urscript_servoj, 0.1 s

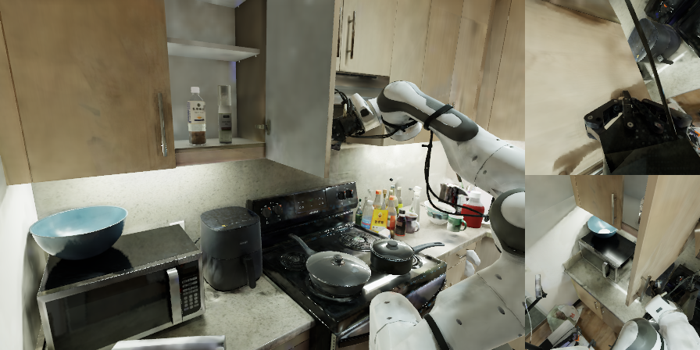R joints 47 -52 -50 -103 9 112 -143, 467 -137 680, 61 65 -45, -28 -35 -89, 0. Camera -261 488 780, 84 -50 -22, -51 -86 0
servoj([0.8280, -0.8999, -0.8645, -1.7972, 0.1591, 1.9472, -2.4979])
rq_move(255)

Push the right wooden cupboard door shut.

servoj([0.7059, -0.9113, -0.7014, -2.0186, 0.1863, 2.1806, -2.3594])
rq_move(254)
